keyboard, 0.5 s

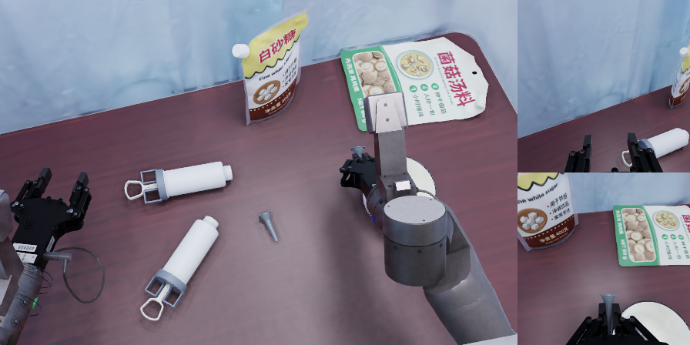R 159 742 376, -7 68 73, 99 -1 11, 7. L -263 653 299, 13 26 96, 99 0 -13, 44. Camera 846, 0 90 43, 100 0 0

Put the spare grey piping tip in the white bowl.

R> d42 f32 s18 k1 e5 x7
